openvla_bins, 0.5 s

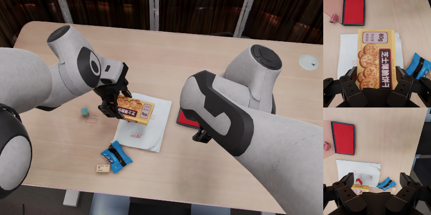R 100 46 870, -31 44 84, -11 86 -49, 85. L -121 -5 1003, 41 54 73, -27 84 -47, 70. Camera 995, 0 -48 -87

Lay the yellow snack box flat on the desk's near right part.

106 118 153 129 118 134 255 180 148 113 128 120 112 210
